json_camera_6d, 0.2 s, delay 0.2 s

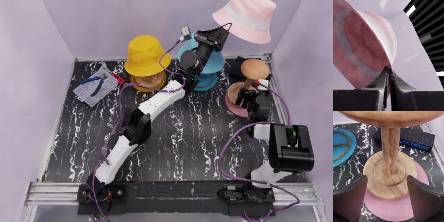R 382 -81 1016, 11 -74 66, 99 9 -7, 70. L 214 -300 762, 44 -89 -13, -36 -5 -93, 0. Camera 958, -2 -50 -86
{"right": {"position": [0.382, -0.081, 1.016], "rotation": [0.006, -0.661, -0.750, 0.994, 0.088, -0.070], "gripper": 0.070}, "left": {"position": [0.214, -0.300, 0.762], "rotation": [-0.822, -0.454, 0.343, -0.362, -0.047, -0.931], "gripper": 0.000}}

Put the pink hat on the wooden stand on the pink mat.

{"right": {"position": [0.386, -0.107, 1.037], "rotation": [-0.004, -0.584, -0.812, 0.994, 0.089, -0.069], "gripper": 0.070}, "left": {"position": [0.214, -0.300, 0.762], "rotation": [-0.821, -0.454, 0.345, -0.364, -0.048, -0.930], "gripper": 0.000}}
